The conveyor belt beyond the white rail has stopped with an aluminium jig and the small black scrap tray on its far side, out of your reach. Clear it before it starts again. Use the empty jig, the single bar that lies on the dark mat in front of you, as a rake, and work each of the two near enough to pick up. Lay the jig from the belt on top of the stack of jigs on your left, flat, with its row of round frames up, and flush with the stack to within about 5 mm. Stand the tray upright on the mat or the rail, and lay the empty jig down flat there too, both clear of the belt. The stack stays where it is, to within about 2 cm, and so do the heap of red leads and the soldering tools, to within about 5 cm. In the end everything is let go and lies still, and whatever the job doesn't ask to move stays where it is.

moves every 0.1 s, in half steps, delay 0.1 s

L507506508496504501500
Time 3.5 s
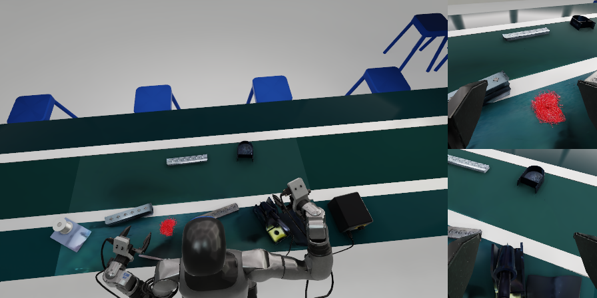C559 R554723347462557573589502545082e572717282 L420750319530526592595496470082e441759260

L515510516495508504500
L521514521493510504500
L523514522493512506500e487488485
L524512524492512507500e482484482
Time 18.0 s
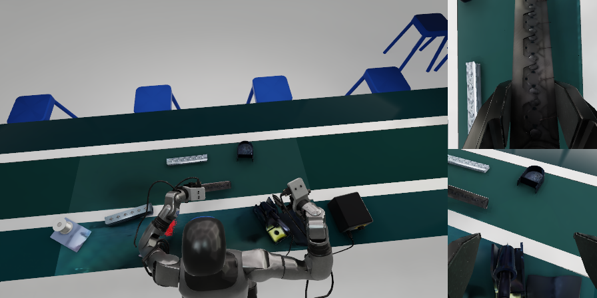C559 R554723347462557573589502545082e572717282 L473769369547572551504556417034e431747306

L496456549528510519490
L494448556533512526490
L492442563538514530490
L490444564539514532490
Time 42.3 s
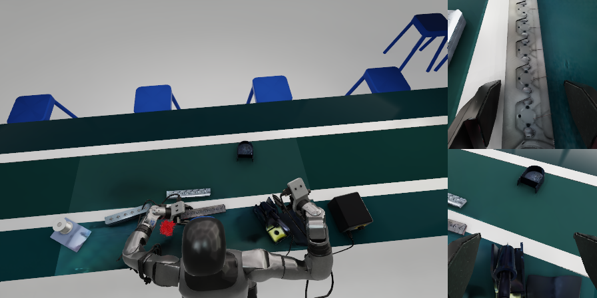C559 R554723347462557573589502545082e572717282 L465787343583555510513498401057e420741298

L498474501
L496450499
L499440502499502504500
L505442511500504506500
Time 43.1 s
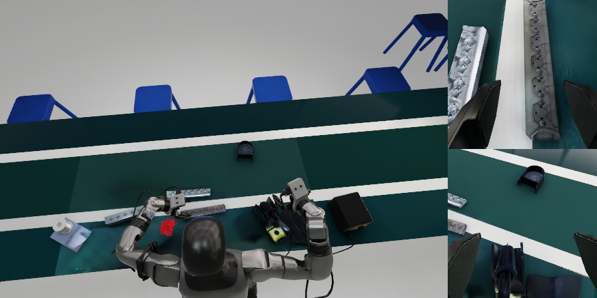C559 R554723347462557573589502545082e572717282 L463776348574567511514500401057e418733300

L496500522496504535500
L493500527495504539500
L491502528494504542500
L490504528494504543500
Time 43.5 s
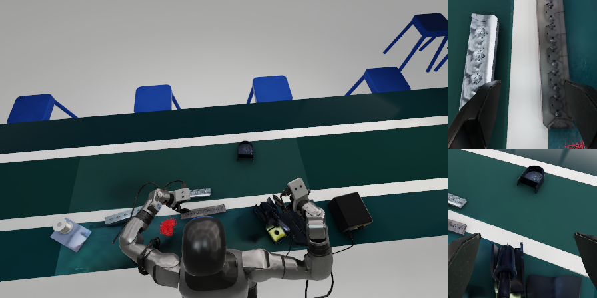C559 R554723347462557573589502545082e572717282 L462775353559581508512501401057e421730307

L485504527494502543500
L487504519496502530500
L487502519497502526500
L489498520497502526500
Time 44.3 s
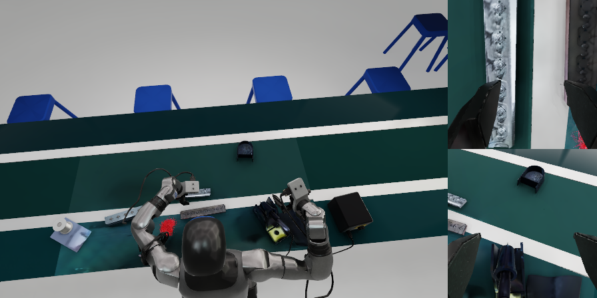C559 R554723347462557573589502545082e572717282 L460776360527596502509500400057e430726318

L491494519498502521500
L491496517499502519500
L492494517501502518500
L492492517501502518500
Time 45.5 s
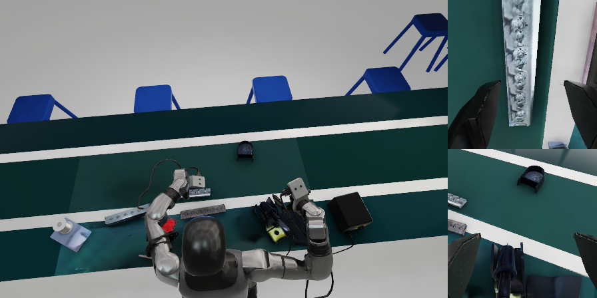C559 R554723347461557573589502545082e572717282 L458776366501600498507498400057e443723325

L492490517503502516500
L492490517501502516500
L492490515502502514500
L493490511503502510500
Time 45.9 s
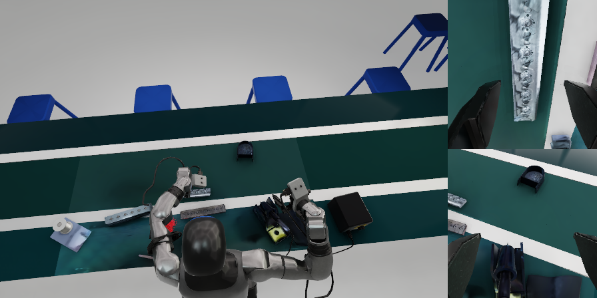C559 R554723347461557573589502545082e572717282 L458776367494600498507498400057e447723326

L492488509502502506500
L498488507
L498488507
L498490507
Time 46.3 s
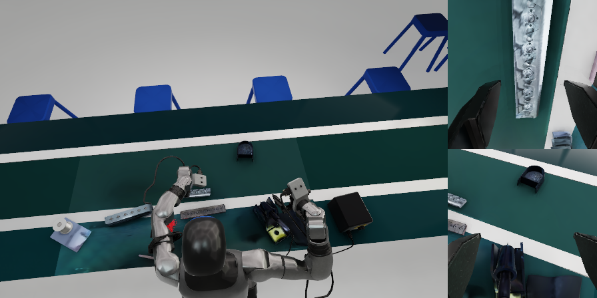C559 R554723347461557573589502545082e572717282 L458776368492600498507498400057e448723327

L499492504
L501496502
hold
hold
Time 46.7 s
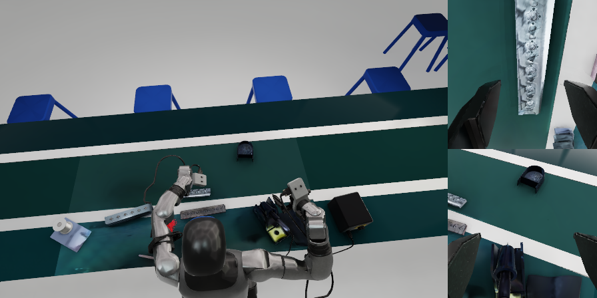C559 R554723347461557573589502545082e572717282 L457775369491600499506499400057e448722327

hold
L500508500
L502518499
L502524499
L500526500
L498522501
L498522499
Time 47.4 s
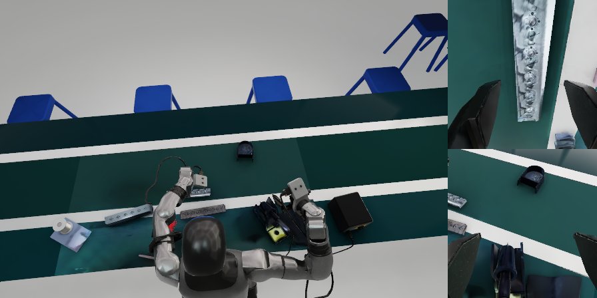C559 R554723347461557573589502545082e572717282 L458778368491600498505498400057e449724327

L498520499
L499518498
L500516500
L499516498
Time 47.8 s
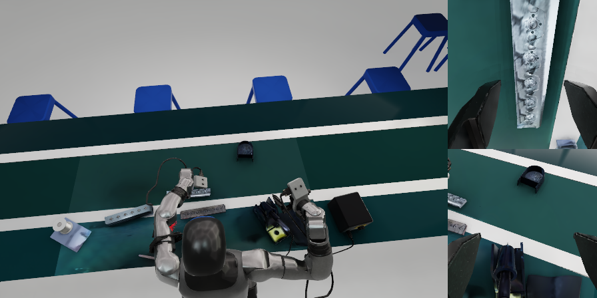C559 R554723347461557573589502545082e572717282 L458781368491600498505499400057e450725327

L499514498
L499514498500500500500
L500514500
L500514500
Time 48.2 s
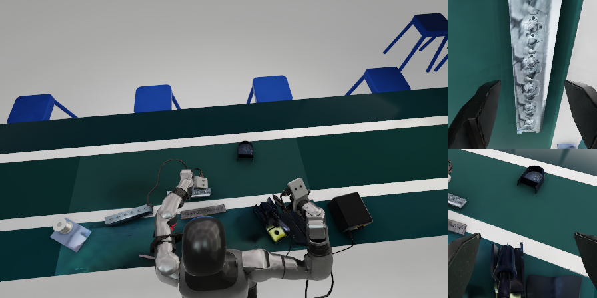C559 R554723347461557573589502545082e572717282 L458783368491600498505499400057e451726326

L498514499
L498514499
L499516498
L499516498
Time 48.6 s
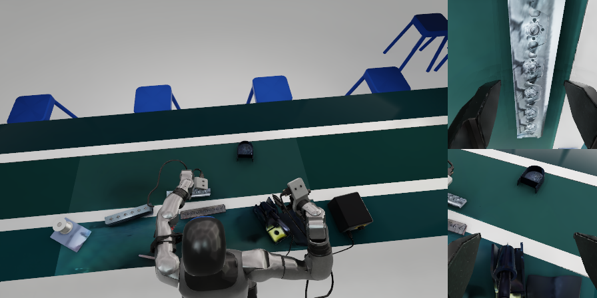C559 R554723347461557573589502545082e572717282 L458784368491600498505499400057e452727326

L499514498
L499512498
L499508498
L498506499
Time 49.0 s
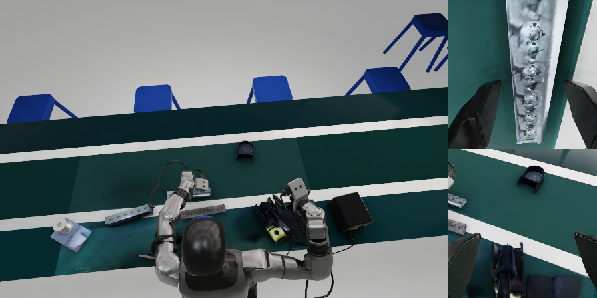C559 R554723347461557573589502545082e572717282 L458786368491600498505499400057e453728326

L498504499
L498504499
L499504498
hold
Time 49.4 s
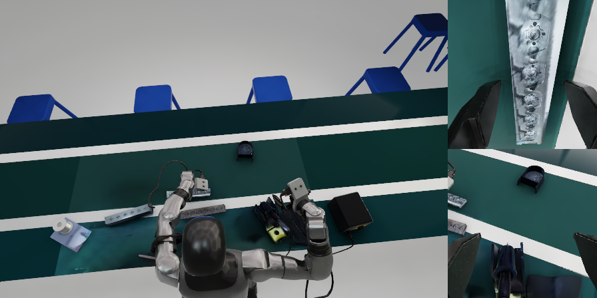C559 R554723347461557573589502545082e572717282 L458786368491600498505499400057e453728326

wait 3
L500500500500502500460
L500500500500502500460
L500500500500500500460
L499500498500500500466
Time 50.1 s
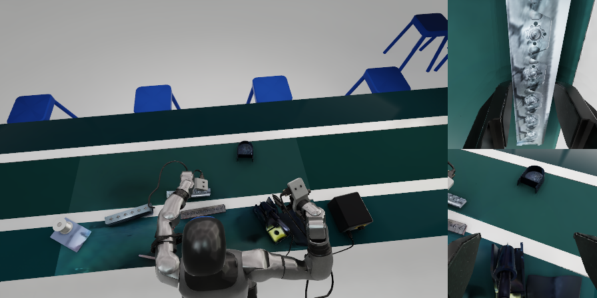C559 R554723347461557573589502545082e572717282 L458786368491600499505499400034e452729326

L499502498500500500466
L500500500500500500466
hold
hold
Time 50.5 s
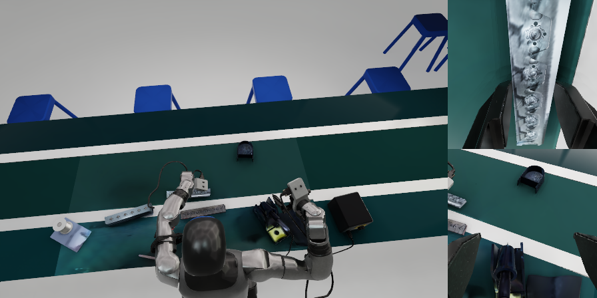C559 R554723347461557573589502545082e572717282 L458786368491600499505499400034e452729326

hold
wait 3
L502468499
L500432500
L501404502
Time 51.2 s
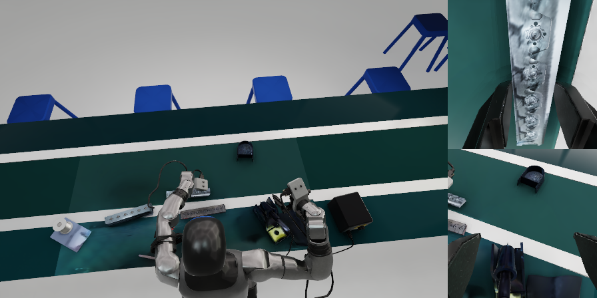C559 R554723347461557573589502545082e572717282 L458784368491600499505499400034e451727326

L504398501
L506436498
L503470497
L502492499
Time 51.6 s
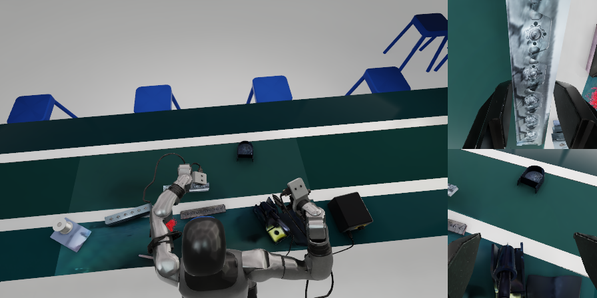C559 R554723347461557573589502545082e572717282 L458771368490600499505500400034e447720327

L502492501
L501492502
L501492502
L501492504
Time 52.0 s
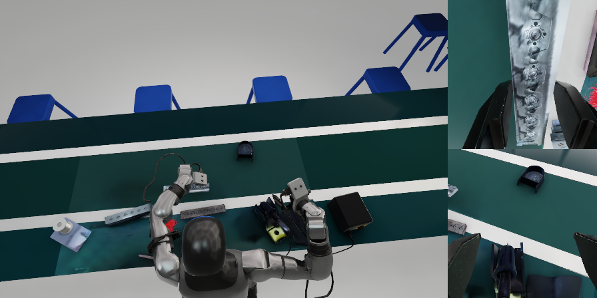C559 R554723347461557573589502545082e572717282 L458771368490600498505499400034e447720327

L501494504
L501496502
hold
hold
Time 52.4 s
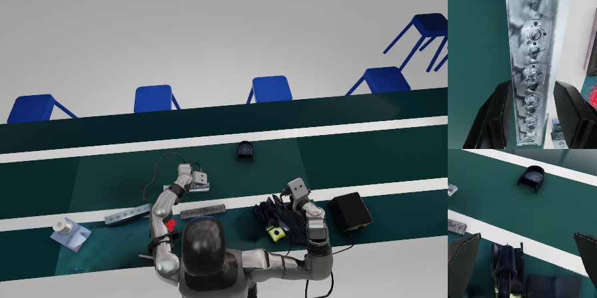C559 R554723347461557573589502545082e572717282 L458770368491600499505499400034e447719327

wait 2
L485502500e493500498
L448506501498494501490e475500495
L399512499498486501490e454502486
L354518487496478501490e437504477
L323518473496472501490e426502468
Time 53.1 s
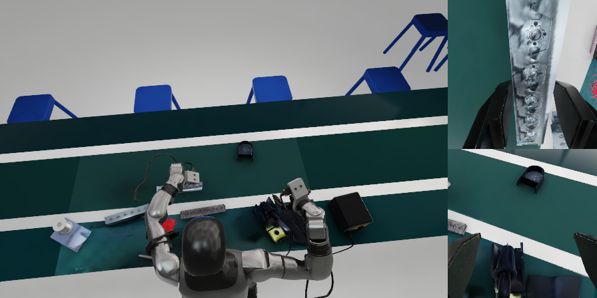C559 R554723347461557573589502545082e572717282 L447770368491600498511499401034e442719325

L321514459498474501490e428500461
L337510450500476500490e436498459
L366506450502480499490e449498461
L413506461502488499490e467498474
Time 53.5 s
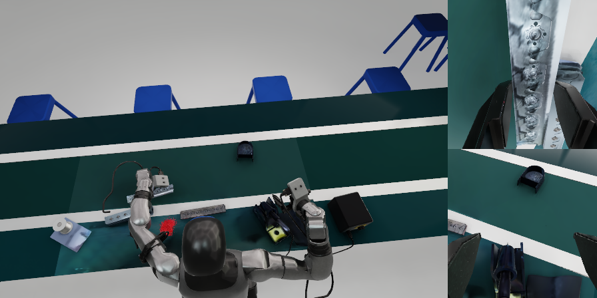C559 R554723347461557573589502545082e572717282 L416771361491600496528499404034e429718319

L458506479e485500486
L486508489
L494508495
L494508493
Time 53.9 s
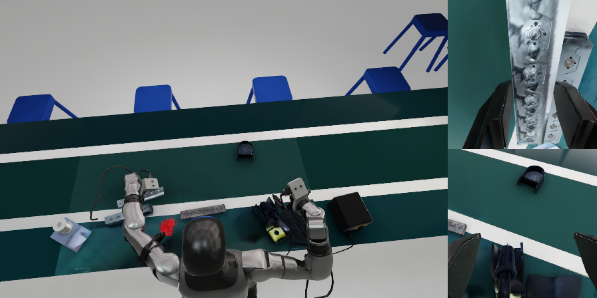C559 R554723347461557573589502545082e572717282 L409771358492600497531500405034e426718316

L494508493
L496508493
L496506495
L497502497
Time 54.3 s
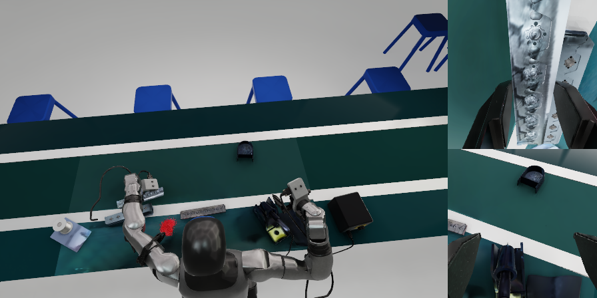C559 R554723347461557573589502545082e572717282 L408771358492600497531499405034e426718316

hold
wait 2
L491500490
L484502482
L481502477
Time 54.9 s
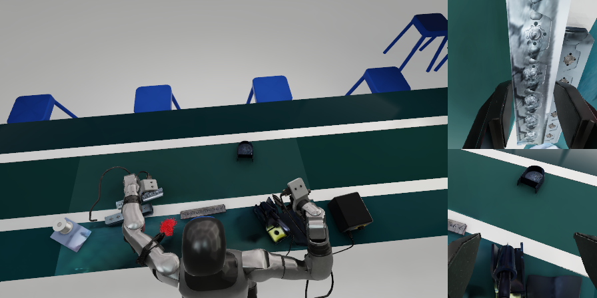C559 R554723347461557573589502545082e572717282 L407772356491600496532499405034e425718315

L485502477
L483502478
L486502479
L486502479
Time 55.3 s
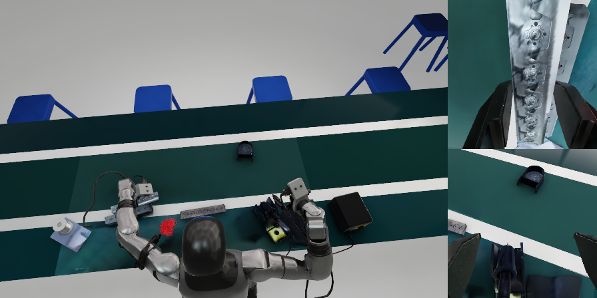C559 R554723347461557573589502545082e572717282 L403772352491600496533499406034e421717311

L486502479500504500490
L486502479
L487502483
L489502484
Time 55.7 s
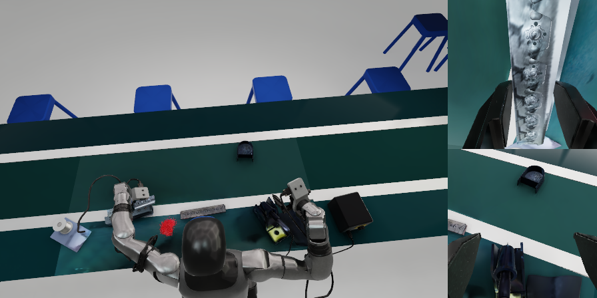C559 R554723347461557573589502545082e572717282 L399772348491599496532499405034e419716307

L489502484
L490502486
L492502488
L496502493
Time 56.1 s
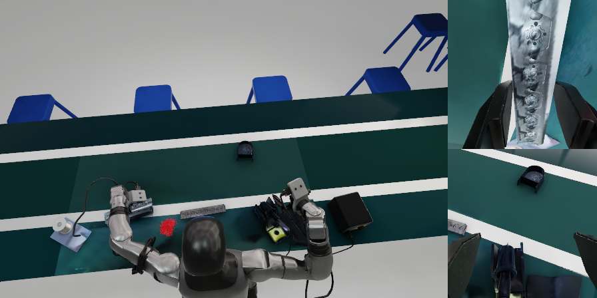C559 R554723347461557573589502545082e572717282 L397772345491599496532499405034e417716305

L496504493
L496506493
L493508492
L494508493
